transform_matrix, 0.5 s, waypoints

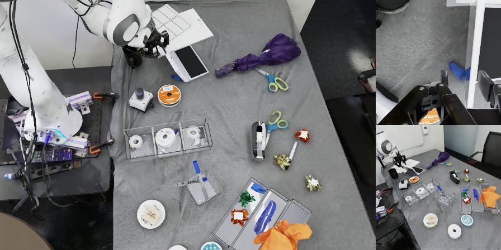R 392 256 143, 25 10 -96, 89 36 27, 45. Camera 453 -558 1071, 3 45 -89, 100 -7 0
matrix: -0.374 0.893 0.251 0.392 0.928 0.360 0.101 0.256 0.000 0.270 -0.963 0.143; gripper: 0.045

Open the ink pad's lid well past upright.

matrix: -0.376 0.891 0.253 0.412 0.927 0.362 0.102 0.264 0.000 0.273 -0.962 0.118; gripper: 0.044
